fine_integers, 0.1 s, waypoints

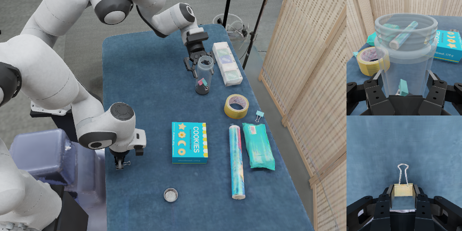R 264 -83 24, -19 -2 -98, 10 -100 0, 29. L 628 283 116, 25 -87 -42, -96 -27 0, 65. Camera 454 -563 999, 3 58 -82, 100 -4 0
26389,-8310,2426,31147,1523,-2936,2893,62786,28258,11623,17592,-13368,11292,6481

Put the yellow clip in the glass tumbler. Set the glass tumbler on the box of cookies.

26339,-8303,2427,31174,1540,-2952,0,61739,24722,15323,17832,-12936,11575,2478
